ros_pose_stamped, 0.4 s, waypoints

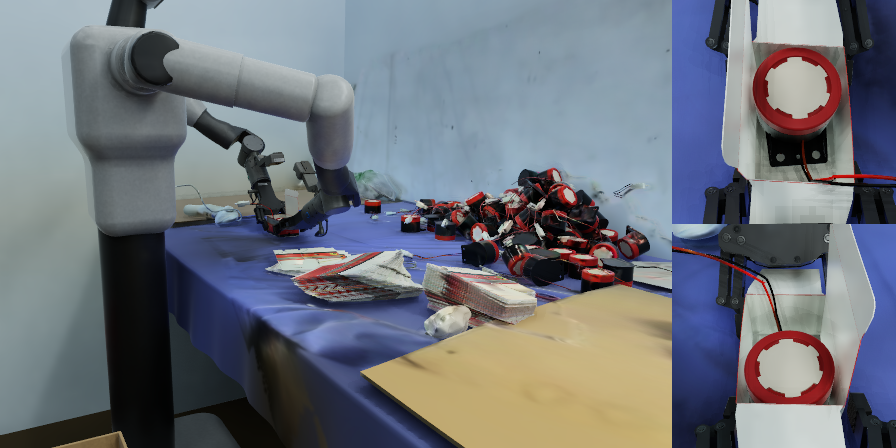R 401 121 20, 0 90 -44, 100 0 0, 66. L 396 193 21, 1 -71 -71, -100 -1 0, 58. Camera -222 -1248 314, 48 86 -18, 87 -48 0
right_pose: {position: {x: 0.4007, y: 0.1209, z: 0.0205}, orientation: {x: -0.600, y: -0.599, z: -0.373, w: 0.375}}
right_gripper: {position: 0.0661}
left_pose: {position: {x: 0.3955, y: 0.1933, z: 0.0211}, orientation: {x: 0.657, y: -0.650, z: 0.272, w: 0.270}}
left_gripper: {position: 0.0575}

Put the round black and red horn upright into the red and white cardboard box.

right_pose: {position: {x: 0.4002, y: 0.1089, z: 0.0207}, orientation: {x: -0.600, y: -0.600, z: -0.373, w: 0.376}}
right_gripper: {position: 0.0635}
left_pose: {position: {x: 0.3964, y: 0.1942, z: 0.0208}, orientation: {x: 0.655, y: -0.651, z: 0.271, w: 0.272}}
left_gripper: {position: 0.0513}
